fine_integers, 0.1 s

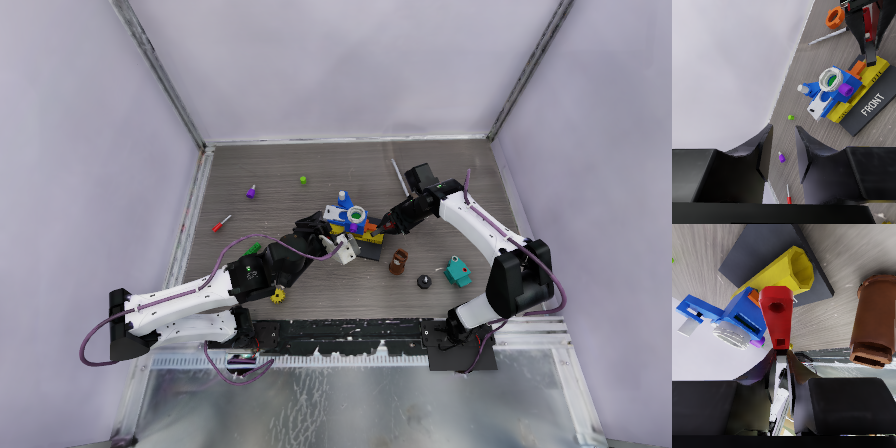R 270 -103 146, 18 42 -89, -77 -50 -39, 14. L 219 63 288, 81 -54 -24, -48 -36 -80, 30. Camera -164 11 956, 49 2 -87, -1 -100 -3
26969,-10343,14602,-23756,12084,439,1351,21905,6288,28842,-16359,16182,-17781,2961

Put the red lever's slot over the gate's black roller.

27958,-6731,19521,-22319,10501,-721,0,21907,6284,28851,-16359,16168,-17802,2910
